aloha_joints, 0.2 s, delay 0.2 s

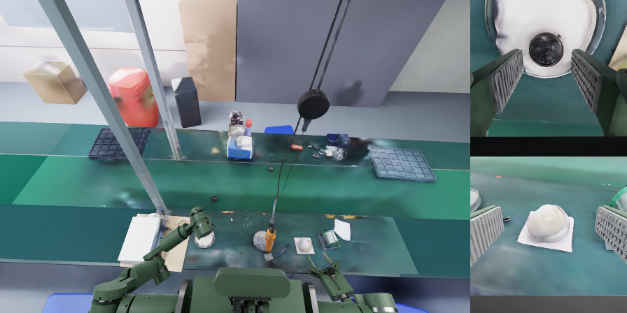R joints 88 -15 1 129 -78 -64 -61, 296 -369 94, 88 24 -42, 26 -96 0, 82. L joints -116 -95 145 -107 -13 121 114, 415 212 47, 14 2 -99, -9 100 1, 48. Camera -48 38 1249, 64 1 -77, 3 -100 1
[-2.024, -1.656, 2.533, -1.865, -0.231, 2.116, 1.988, 0.56, 1.540, -0.258, 0.017, 2.259, -1.358, -1.124, -1.059, 0.97]

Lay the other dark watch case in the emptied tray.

[-2.164, -1.701, 2.464, -1.682, -0.278, 2.051, 2.053, 0.70, 1.540, -0.258, 0.017, 2.259, -1.358, -1.124, -1.059, 1.00]
